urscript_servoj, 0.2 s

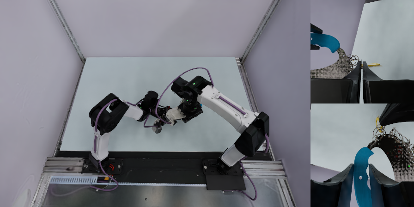R joints 42 92 87 -86 1 -79, 221 -151 184, 1 -3 -100, 85 53 -1, 27. L joints -40 117 52 38 75 93, 236 -91 102, -44 -89 -11, -29 26 -92, 1. Camera -171 14 939, 51 2 -86, 2 -100 -2
servoj([0.7405, 1.6052, 1.5207, -1.4964, 0.0162, -1.3736]) # right
rq_move(174) # right
servoj([-0.6922, 2.0374, 0.9101, 0.6642, 1.3013, 1.6258]) # left
rq_move(251) # left

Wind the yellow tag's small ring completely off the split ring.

servoj([0.7344, 1.6095, 1.5177, -1.4834, 0.0224, -1.3873]) # right
rq_move(255) # right
servoj([-0.6946, 2.0388, 0.9202, 0.6432, 1.3115, 1.6312]) # left
rq_move(255) # left
